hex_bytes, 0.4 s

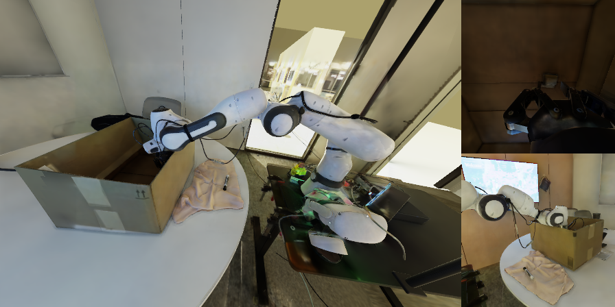R -266 509 543, 0 100 0, 100 0 -4, 54. Camera 553, 7 53 85, 99 -14 0

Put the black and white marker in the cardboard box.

8008037FB800800800608
